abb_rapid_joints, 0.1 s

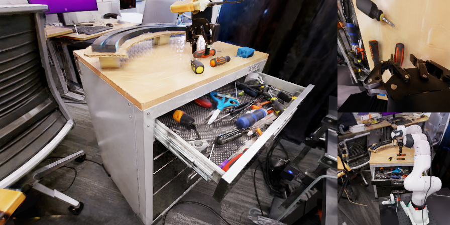R joints -9 43 14 -77 -8 107 101, 685 26 20, -19 2 -98, 98 -9 -19, 57. Camera 341 602 201, 52 -62 -59, -74 -67 6
MoveAbsJ [-8.8,43.1,14.4,-76.6,-8.3,107.4,101.0], vmax, fine, tool0;
g_MoveTo 56.6;

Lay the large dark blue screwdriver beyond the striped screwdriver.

MoveAbsJ [-8.8,42.8,14.5,-76.8,-8.2,107.2,101.2], vmax, fine, tool0;
g_MoveTo 56.2;
